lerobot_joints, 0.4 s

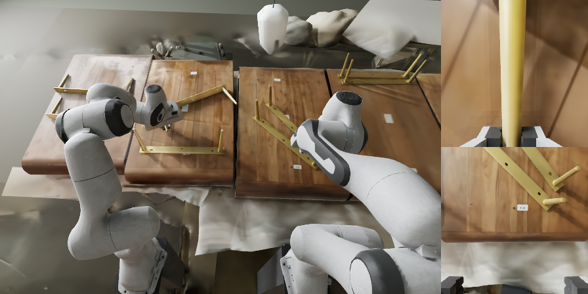R joints 1 -37 -1 -158 1 120 45, 336 -318 305, 0 2 -100, 0 -100 -2, 78. L joints 20 42 -19 -110 22 149 7, 617 331 27, 1 -2 -100, 43 -90 3, 14. Camera -182 4 1112, 54 3 -84, 5 -100 0
{"right_j1.pos": 1.0, "right_j2.pos": -37.2, "right_j3.pos": -0.8, "right_j4.pos": -157.5, "right_j5.pos": 0.7, "right_j6.pos": 120.3, "right_j7.pos": 45.1, "right_grip.pos": 100, "left_j1.pos": 20.4, "left_j2.pos": 41.8, "left_j3.pos": -19.1, "left_j4.pos": -110.0, "left_j5.pos": 21.8, "left_j6.pos": 148.7, "left_j7.pos": 7.2, "left_grip.pos": 18}

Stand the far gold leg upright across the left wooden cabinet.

{"right_j1.pos": 1.0, "right_j2.pos": -37.2, "right_j3.pos": -0.8, "right_j4.pos": -157.5, "right_j5.pos": 0.7, "right_j6.pos": 120.3, "right_j7.pos": 45.1, "right_grip.pos": 100, "left_j1.pos": 25.5, "left_j2.pos": 39.1, "left_j3.pos": -24.5, "left_j4.pos": -104.9, "left_j5.pos": 15.2, "left_j6.pos": 137.7, "left_j7.pos": 13.8, "left_grip.pos": 0}
